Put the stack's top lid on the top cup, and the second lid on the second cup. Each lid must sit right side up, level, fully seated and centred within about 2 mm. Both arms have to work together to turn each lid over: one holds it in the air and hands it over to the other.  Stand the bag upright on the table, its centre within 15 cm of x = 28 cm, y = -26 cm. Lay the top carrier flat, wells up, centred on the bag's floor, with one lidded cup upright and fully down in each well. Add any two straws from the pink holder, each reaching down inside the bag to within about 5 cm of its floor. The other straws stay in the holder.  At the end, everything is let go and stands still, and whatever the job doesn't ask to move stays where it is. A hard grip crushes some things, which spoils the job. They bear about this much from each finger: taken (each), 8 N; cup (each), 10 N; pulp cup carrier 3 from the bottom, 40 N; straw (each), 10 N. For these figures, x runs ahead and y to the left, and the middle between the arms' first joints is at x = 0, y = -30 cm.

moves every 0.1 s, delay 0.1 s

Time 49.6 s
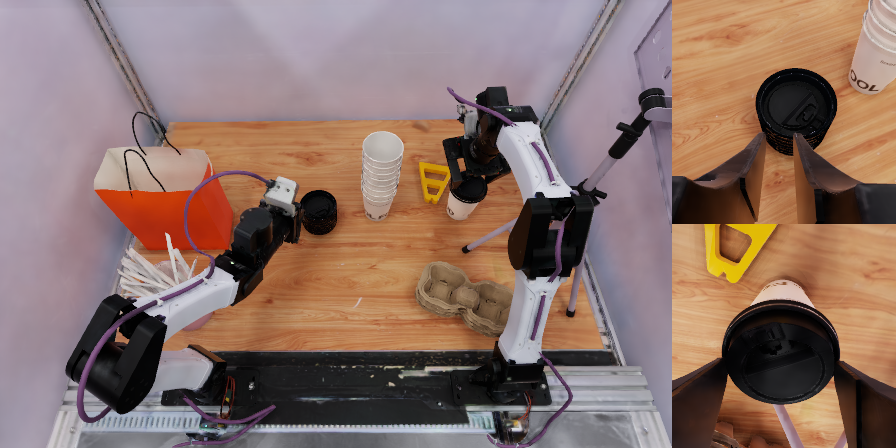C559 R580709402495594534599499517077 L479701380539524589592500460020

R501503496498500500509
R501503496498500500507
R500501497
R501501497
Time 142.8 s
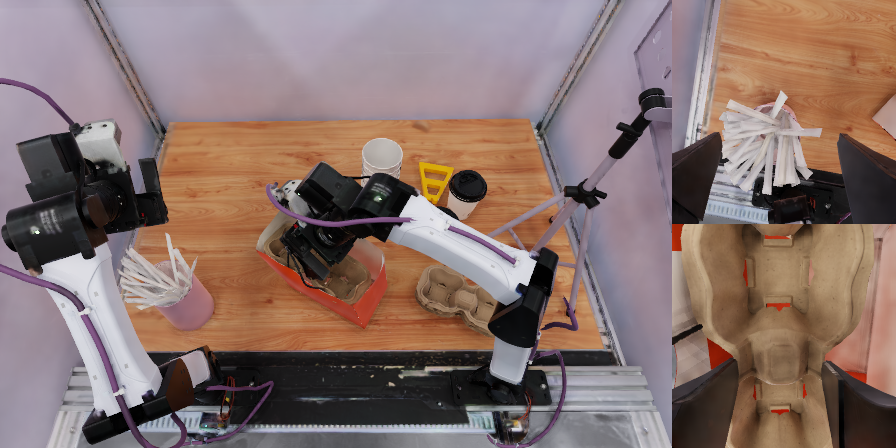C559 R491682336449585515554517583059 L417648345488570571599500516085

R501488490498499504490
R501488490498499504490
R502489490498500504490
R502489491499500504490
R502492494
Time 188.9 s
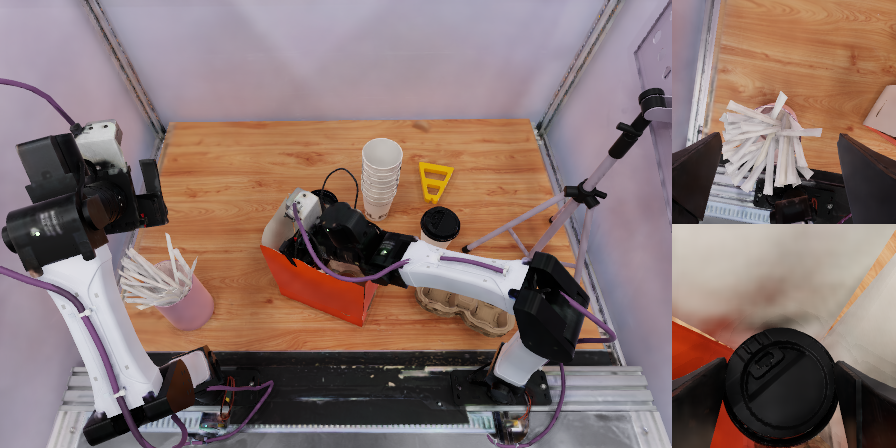C559 R478696353422544545551502586077 L418648345489569571599501515085

R500491503504498502500
R501491503504498502500
R501491503503499502500
R501492503503499502500
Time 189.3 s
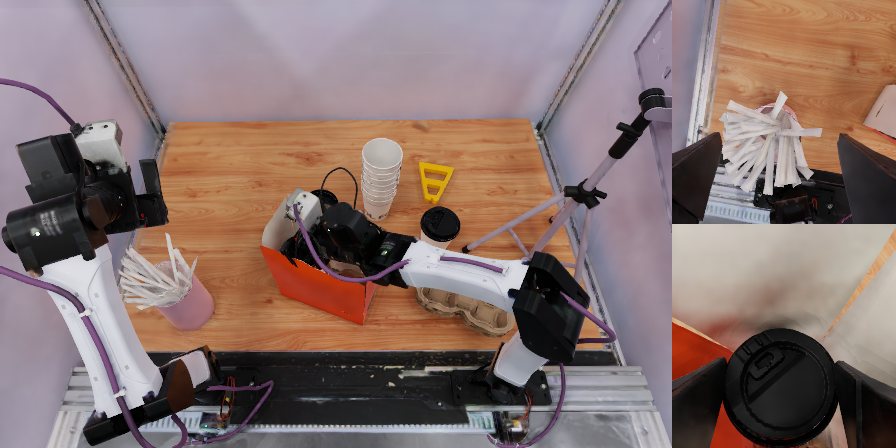C559 R478696353421543544549501587077 L418648345489569571599501515085

R500492502
R500492502
R500492502
R499492501
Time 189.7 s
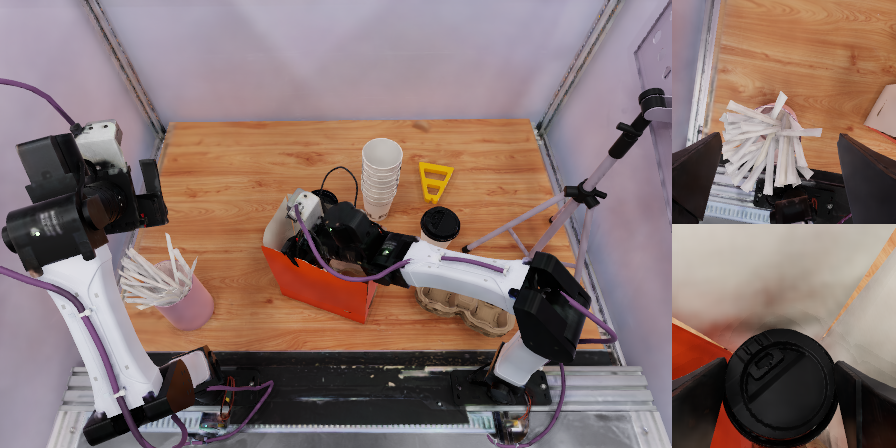C559 R479696353421543544548499587077 L418648345489569571599501515085

R499493501
R498493500
R498493499
R498494500
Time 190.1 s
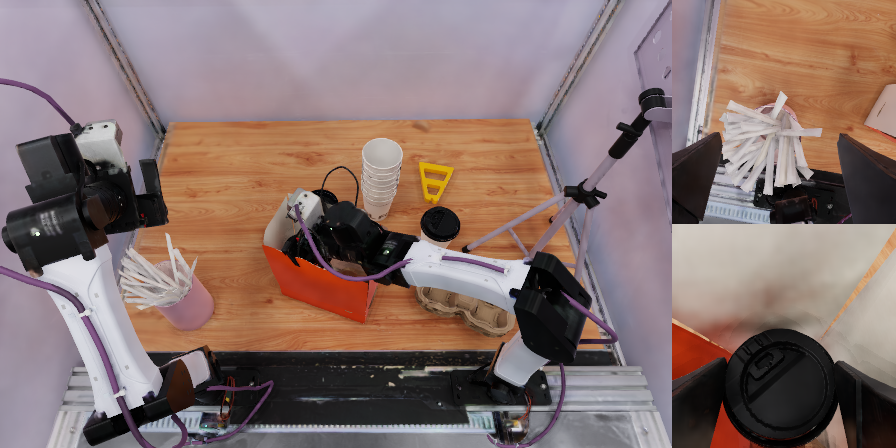C559 R479696353421543544548499587077 L418648345489569571599501515085

R498495500
R498496500
R498497500
R498497500
R498497500
R498497500
R499498501
R499498501
R499498501
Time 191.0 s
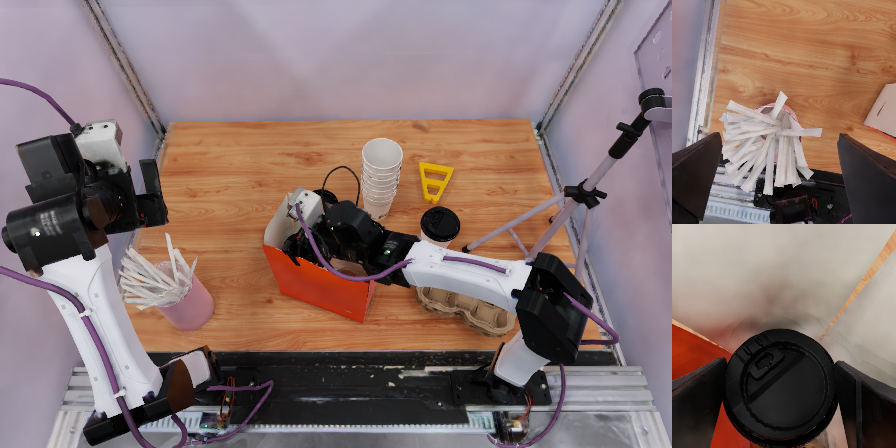C559 R479695353421542544549499587077 L418648345489569571599501515085

hold
hold
L504501503502501501460
L509502506503503502460
L520505512508508504460
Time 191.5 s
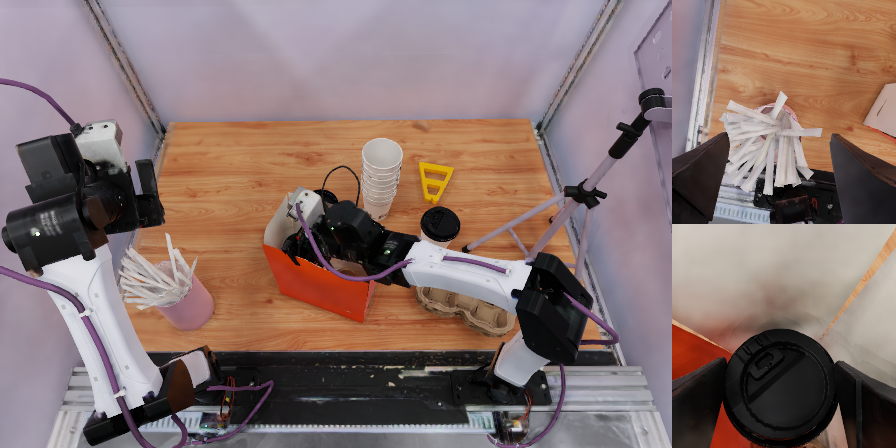C559 R479695354421541544549500587077 L418648345489568572599501513047

L528508517511512506460
L534509520516513506464
L535505523519512506481
L523501521517506504500
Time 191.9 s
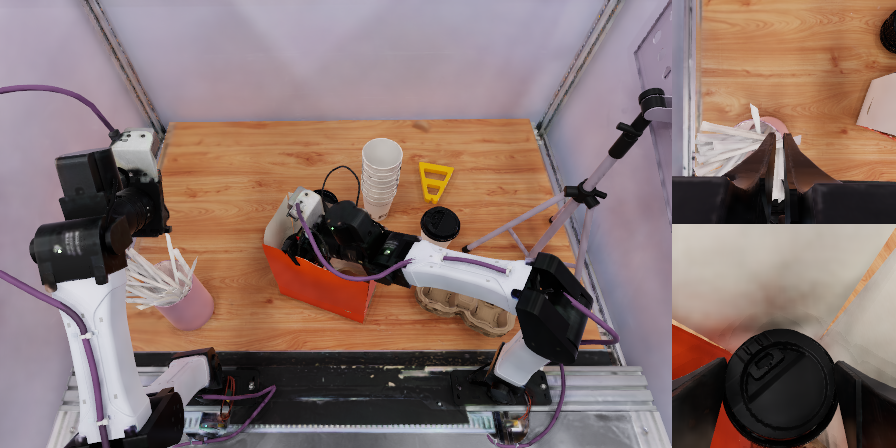C559 R479695354421541544549500587077 L431653347502561579600506493003

L523499520518505502500
L526500519519505500500
L524503516515505500500
L530503512516507497500
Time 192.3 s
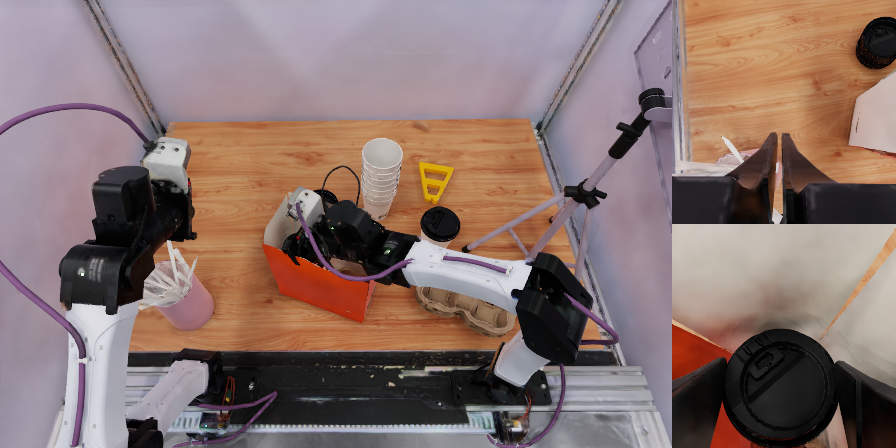C559 R478694354420541545549500587077 L441656350512550586598509480003

L530500510518506495500
L527502508516505495500
L531503505516506493500
L532500503517506491500
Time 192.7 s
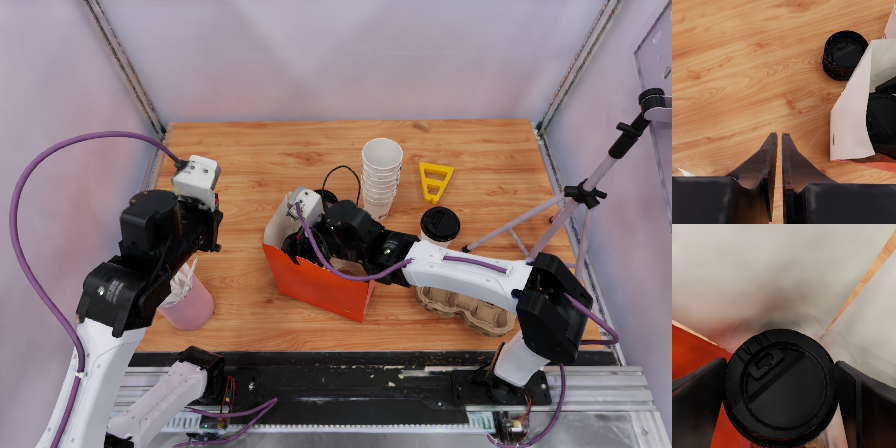C559 R478694354420541545549500587077 L450657349524537590595510471003

L528504503514504492500
L531505498514506490500
L529503497514505487500
L525504496512504488500
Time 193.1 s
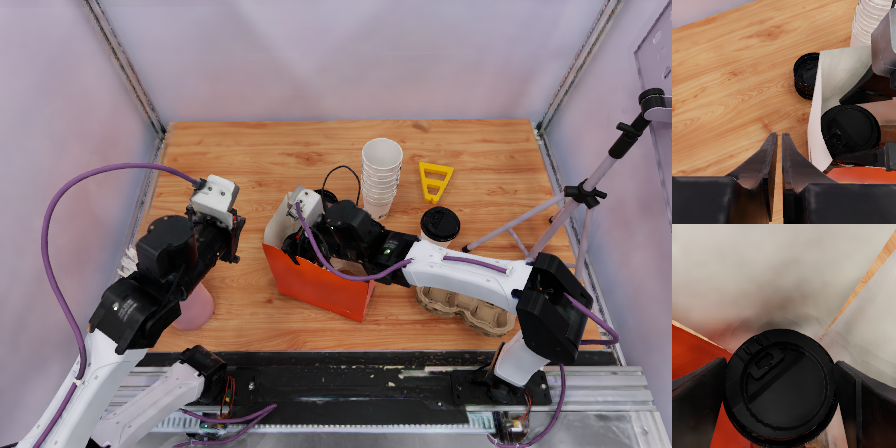C559 R478694354420541545549500587077 L461661347537525589591508460003

L522505496510503488500
L517505498509501488500
L512507499506500490500
L507509501505499492500
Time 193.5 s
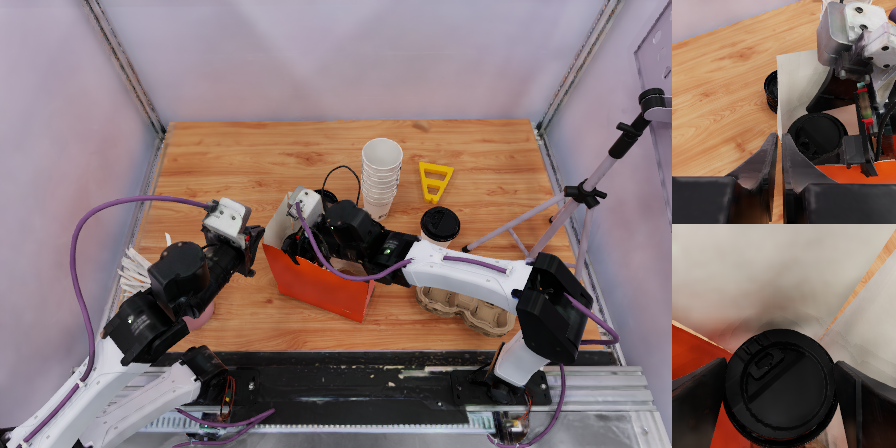C559 R478694354420541545549500587077 L468665344546515588588504453003

L503508503504498493500
L502510503502498495500
L502511502501498496500
L502509502501498496500
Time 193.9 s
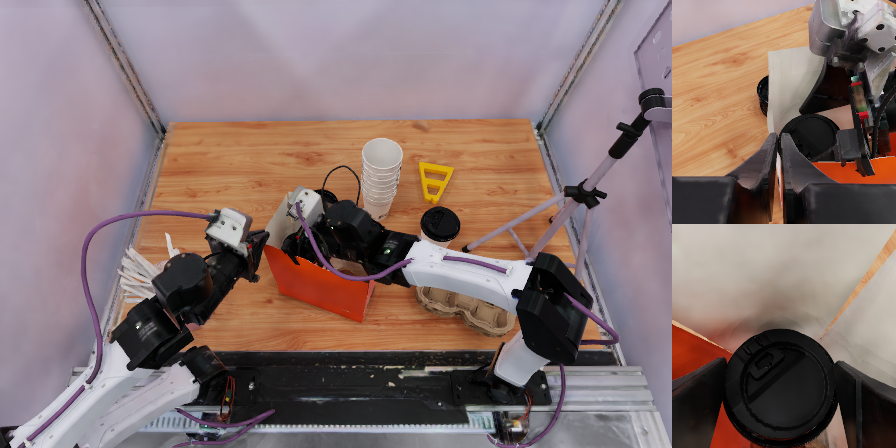C559 R478694354420541545549500587077 L468667344546512588588503453003

L502512502501498497500
L501514502500498498500
L501517502
L501519502
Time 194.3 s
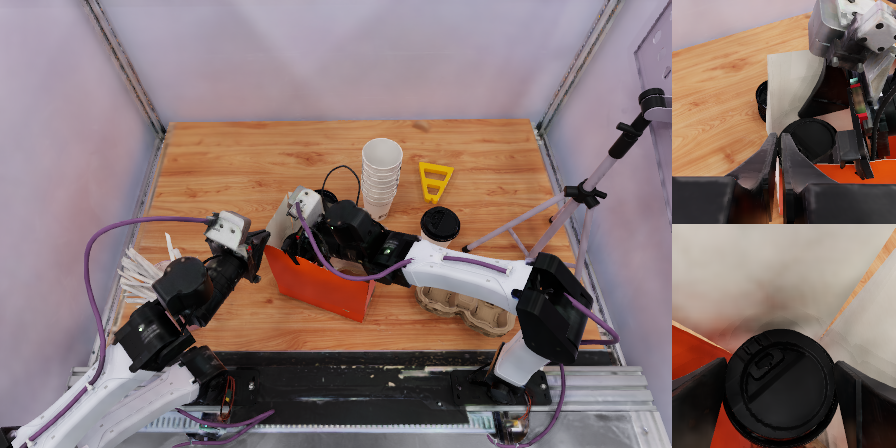C559 R478694354421541545549500587077 L468667344546508588589501454003

L501518501
L501518501497498501500
L501516501497498501500
L500515501497498501500
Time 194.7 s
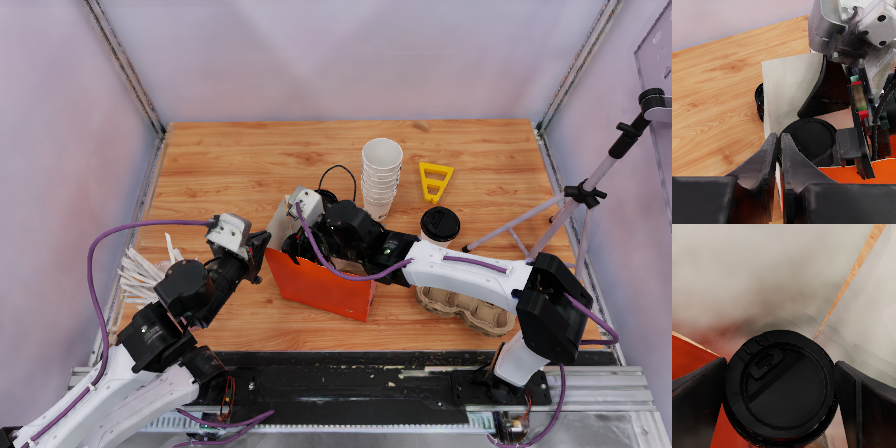C559 R478694354421541545549499587077 L469668344546507588589501453003

L500514501497498500500
L500514501497498500500
L500514501497498501500
L499514501497499502500
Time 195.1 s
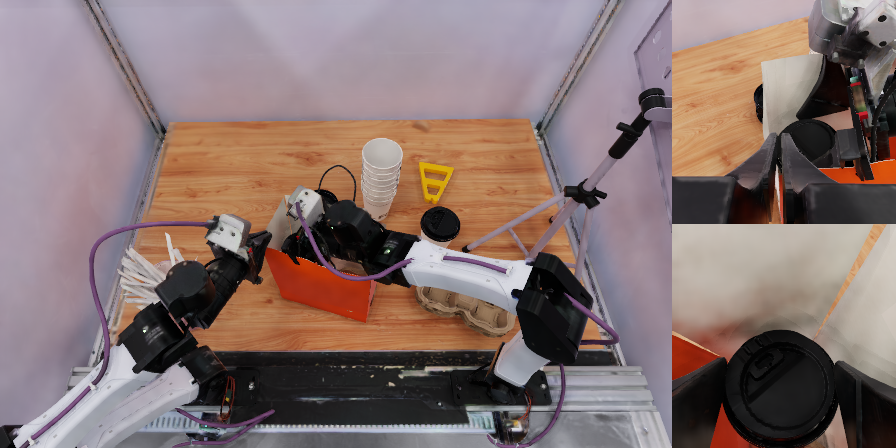C559 R478694354421541545549500587077 L469668345546506589589499454003

L499514501497499503500
L499514500497500504500
L500513500496500504500
L499513500496500504500
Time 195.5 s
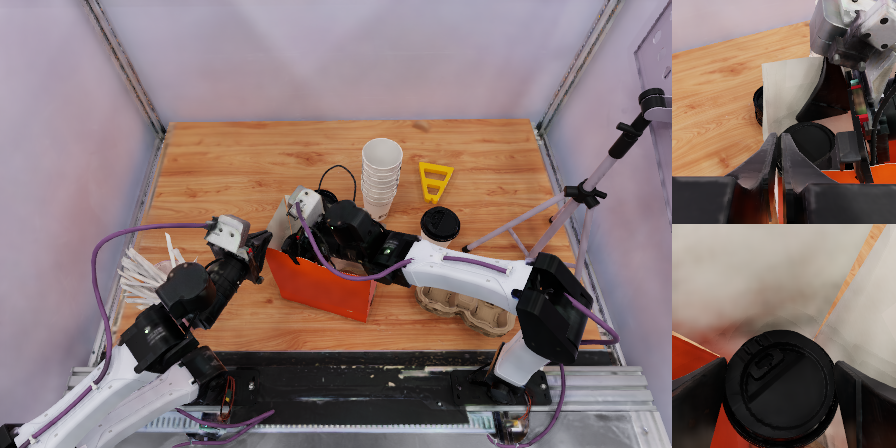C559 R478694354421541545549500587077 L469668345545505589589499455003

L499513500496500504500
L500511500497500504500
L500511499497500504500
L500511499497500504500
L499511500497500504500
L499511500497500504500
L499511500497500504500
L500511499497500503500
L500511499497500504500
L500511499497500504500
L499511500497500503500
R499501499500498500500 L499511500497500504500
R498501498500496500500 L499511500497500504500
R496500497500491501500 L500511499497500504500
R494500495501485502500 L500511499497500503500
R492501493501482503500 L500511499497500503500
R490501492501481503500 L499510500497500504500
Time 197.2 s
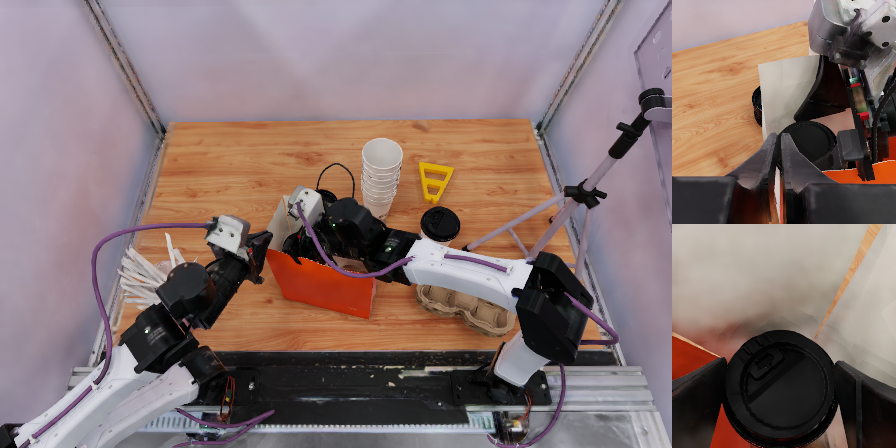C559 R479694354418541541545499590077 L469668345546505589589498454003

R489504492501484502500 L498510501498499504500
R490507491500487501500 L498509501498499504500
R491509491500490501500 L499509500498500504500
R492511493500492500500 L499509500498500504500
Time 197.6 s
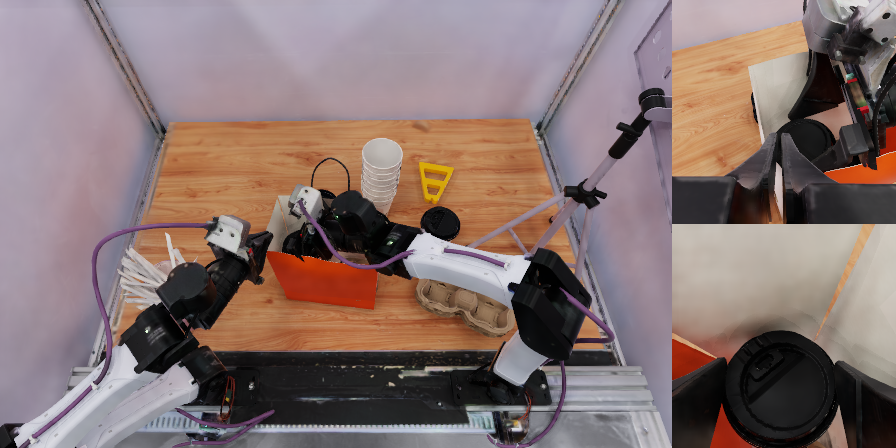C559 R478694354415540534536499593077 L469669345546505589589498454003

R492513493499493499500 L499509500498500504500
R492515493499493499500 L500509500498500504500
R493516493498494499500 L500509500498500504500
R494513493498495499500 L500509500498500504500
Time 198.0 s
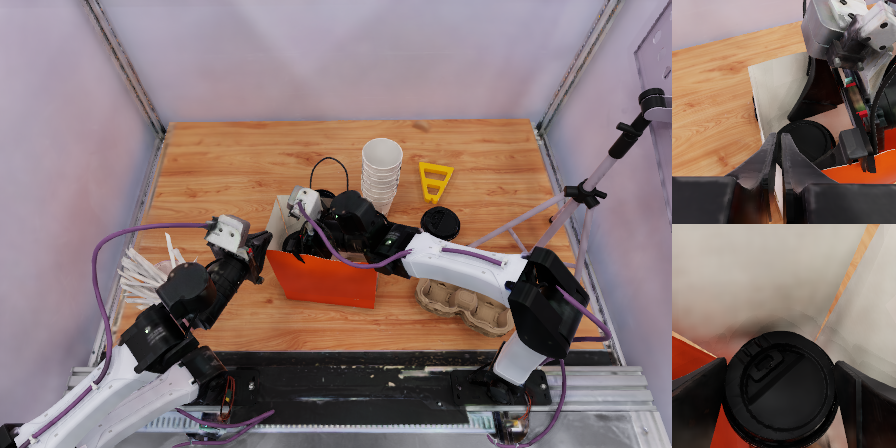C559 R478695354414540532535498594077 L469669345545505589589498455003

R494514493498495499500 L500509500498500503500
R494513493498495499500 L500509500498500504500
R494513493498495499500 L500509500498500504500
R494513492498495499500 L500509500498500504500
R494513492498495499500 L499509500498500504500
R494513493498495499500 L499509500498500504500
R495513492497495499500 L500509500498500504500
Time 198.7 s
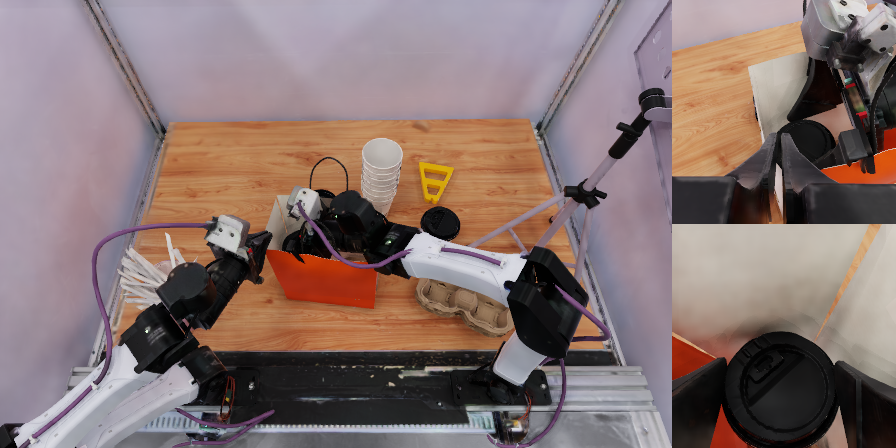C559 R477695355414540532534497594077 L469669345545505589589498455003

R495513492497495499500 L500509500498501504500
R495513492497495499500 L500509500498501503500
R495513492497495499500 L500509500498500503500
R495513492497496499500 L500509499498500503500
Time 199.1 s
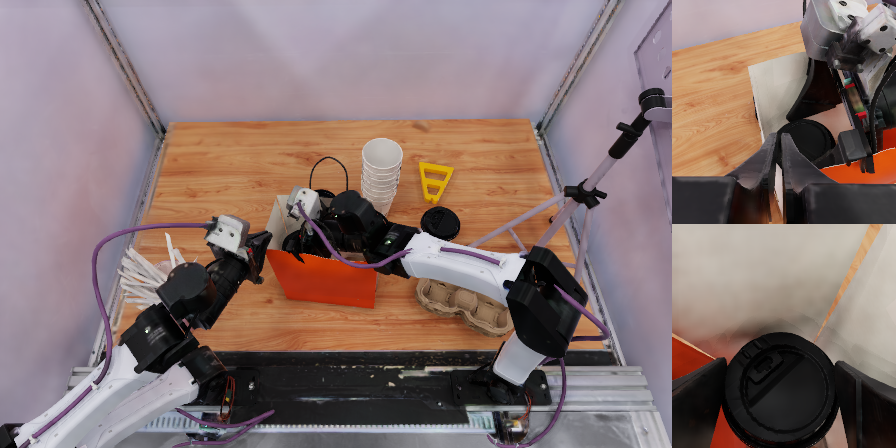C559 R477695355414539532534497594077 L469669345545505589589498455003

R496513491497496499500 L500509500498500504500
R497512491497496499500 L500509500498501504500
R497512491497496498500 L500509500498501504500
R499513492496497497500 L501509499498501504500
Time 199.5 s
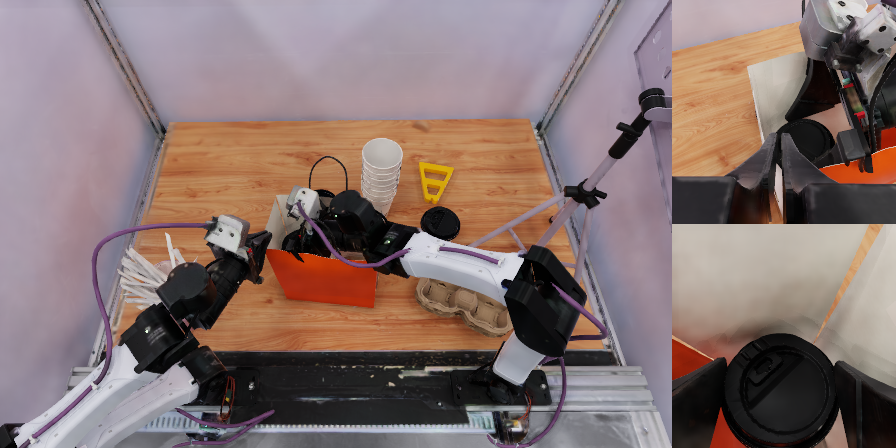C559 R477696355414539532533497594077 L469669345545505589590498455003

R501513494495497495500 L500509499498501504500
R506513495494497492500 L500509499498501503500
R510513496493498489500 L500509500498500503500
R516513495492499485500 L502509499498501503500
R521512493492500483500 L502509499498502504500
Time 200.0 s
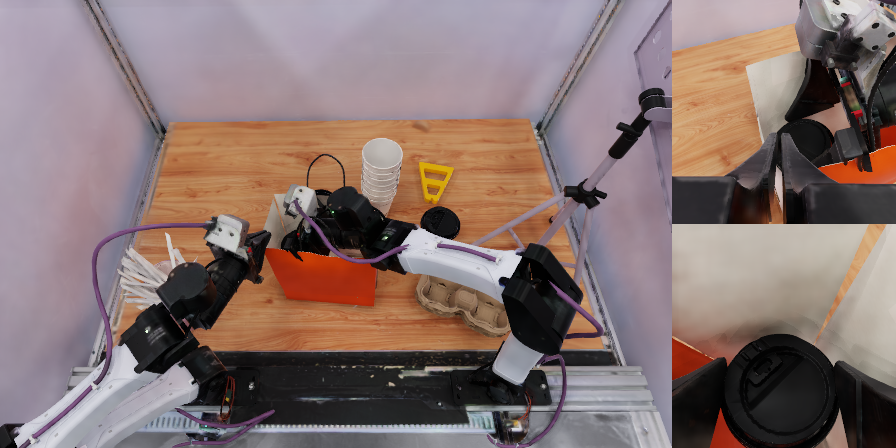C559 R476696355414542529531498595077 L468669345543505590590498457003

R522512494494501485500 L502509499498502503500
R524512495495501485500 L503509498498502503500
R524512496495502486500 L504509498498503503500
R526511496495502484500 L503509498498503503500
